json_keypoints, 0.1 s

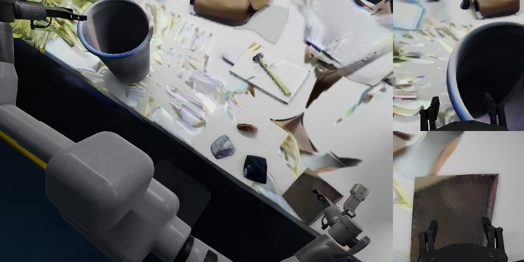R 434 -593 87, 50 -6 -87, -12 -99 0, 72. L 424 648 354, 74 -1 -67, 7 -99 9, 72. Camera 124 -150 1014, 25 17 -95, 57 -82 0
{"right": {"points": [374.5, -585.3, 191.0, 439.8, -546.9, 87.1, 428.5, -638.6, 87.2]}, "left": {"points": [334.9, 649.1, 433.7, 427.4, 602.2, 357.7, 421.2, 694.0, 349.6]}}

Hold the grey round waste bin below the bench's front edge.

{"right": {"points": [374.6, -585.7, 189.9, 439.4, -547.5, 85.7, 428.0, -639.2, 86.0]}, "left": {"points": [335.2, 649.0, 433.8, 427.6, 602.1, 357.8, 421.5, 694.0, 349.8]}}
